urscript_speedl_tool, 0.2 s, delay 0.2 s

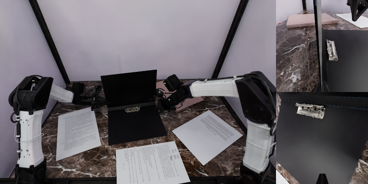R 88 581 526, -57 81 16, 78 47 42, 0. L -200 594 620, 95 27 15, 17 -4 -98, 1. Camera 657, -2 64 77, 100 2 0

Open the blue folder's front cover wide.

speedl(in_tool([0.007, 0.007, 0.010, 0.02, 0.02, -0.02]), a=5) # right
rq_move(255) # right
speedl(in_tool([0.000, -0.002, 0.000, 0.00, 0.00, 0.00]), a=5) # left
rq_move(255) # left
